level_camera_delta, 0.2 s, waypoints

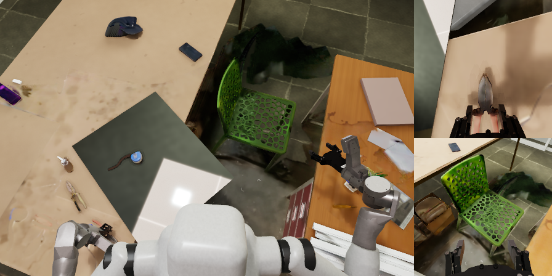R 440 926 360, -31 56 77, 92 -1 38, 70. L -438 1162 58, 1 100 0, -52 1 -85, 42. Camera 1192, 0 91 40, 100 0 0

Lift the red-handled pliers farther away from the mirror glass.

L479461489500496501458
